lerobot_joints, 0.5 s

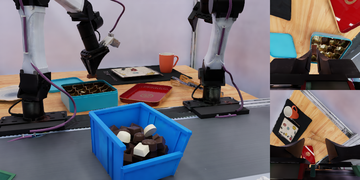R joints -17 65 73 -57 10 31, 266 -401 258, 56 -37 -74, -71 -67 -21, 84. L joints -38 94 70 -49 10 31, 253 92 103, 12 -32 -94, -94 -34 0, 19. Camera -860 203 354, 93 -24 -29, -25 -97 0
{"right_j1.pos": -16.7, "right_j2.pos": 65.1, "right_j3.pos": 73.4, "right_j4.pos": -57.0, "right_j5.pos": 10.2, "right_j6.pos": 30.5, "right_grip.pos": 100, "left_j1.pos": -38.1, "left_j2.pos": 94.1, "left_j3.pos": 70.0, "left_j4.pos": -48.9, "left_j5.pos": 9.8, "left_j6.pos": 30.7, "left_grip.pos": 22}

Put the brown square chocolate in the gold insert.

{"right_j1.pos": -16.7, "right_j2.pos": 65.1, "right_j3.pos": 73.4, "right_j4.pos": -57.0, "right_j5.pos": 10.2, "right_j6.pos": 30.5, "right_grip.pos": 100, "left_j1.pos": -32.1, "left_j2.pos": 87.0, "left_j3.pos": 62.7, "left_j4.pos": -51.5, "left_j5.pos": 15.0, "left_j6.pos": 44.7, "left_grip.pos": 7}
